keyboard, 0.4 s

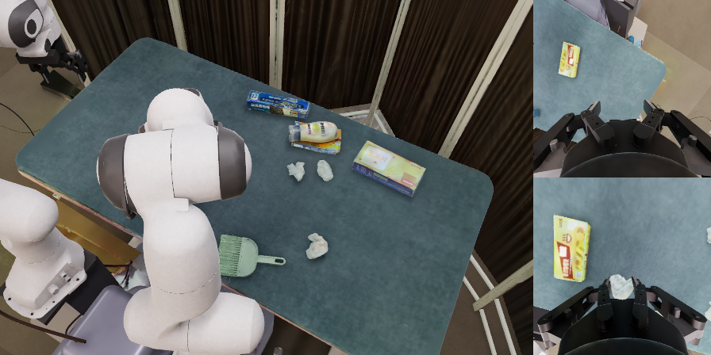R -172 1092 703, 3 100 -2, 99 -3 -10, 38. L -547 897 890, 0 100 0, -100 0 0, 85. Camera 1179, 1 84 54, 100 -1 0

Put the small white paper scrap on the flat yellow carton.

R> a60 f2 w9 k1 q3 l1 x38
